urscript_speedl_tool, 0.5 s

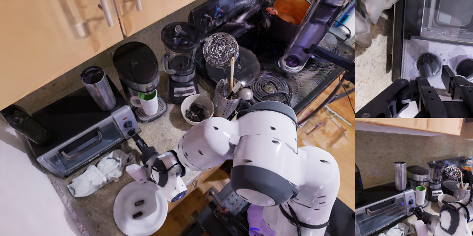R -188 919 388, -56 27 78, -23 -96 17, 28. Camera 1006, 0 89 46, 100 0 0

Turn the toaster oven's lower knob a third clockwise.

speedl(in_tool([0.001, 0.000, 0.003, 0.00, 0.00, 0.00]), a=5)
rq_move(174)
